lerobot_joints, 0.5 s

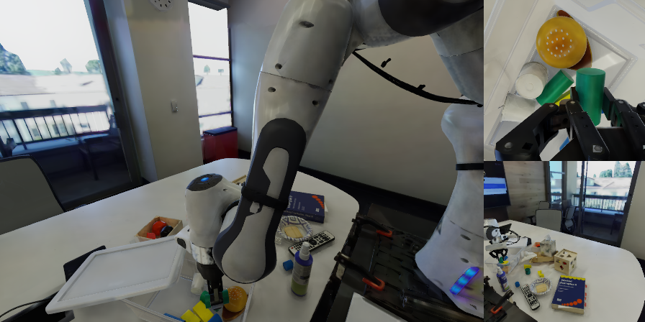R joints 40 44 -3 -121 6 165 -21, 441 323 88, 0 -1 -100, -79 62 0, 30. Camera 171 536 603, 59 -72 -37, -78 -63 -2
{"j1.pos": 39.9, "j2.pos": 44.1, "j3.pos": -3.1, "j4.pos": -121.1, "j5.pos": 6.0, "j6.pos": 164.8, "j7.pos": -21.1, "grip.pos": 34}

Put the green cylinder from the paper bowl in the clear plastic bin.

{"j1.pos": 39.3, "j2.pos": 49.4, "j3.pos": -2.5, "j4.pos": -117.0, "j5.pos": 6.6, "j6.pos": 166.2, "j7.pos": -20.9, "grip.pos": 0}
